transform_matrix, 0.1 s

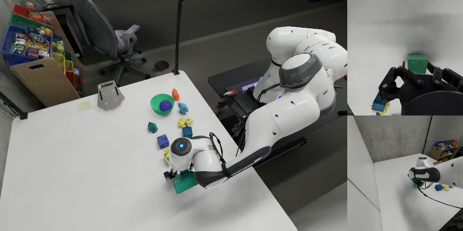R 647 177 32, -1 -1 -100, 100 -1 -1, 75. Camera 774 399 894, -24 -54 -81, -91 41 0
matrix: 0.012 1.000 -0.006 0.647 1.000 -0.012 -0.013 0.177 -0.013 -0.006 -1.000 0.032; gripper: 0.075

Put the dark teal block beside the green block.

matrix: 0.009 1.000 -0.007 0.645 1.000 -0.009 -0.010 0.176 -0.010 -0.007 -1.000 0.072
